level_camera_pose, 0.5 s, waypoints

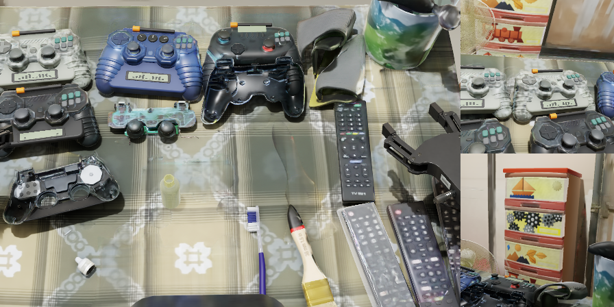R 268 752 411, -39 28 87, 91 -3 42, 66. L -293 750 385, 18 73 66, 98 -16 -10, 60. Camera 873, 3 90 44, 100 -3 0
R567688353461528587591497542066 L427688346518573566598484490060

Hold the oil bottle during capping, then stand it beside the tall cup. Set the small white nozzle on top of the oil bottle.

R554693346449531581584498554066 L434689340514588546596477513052
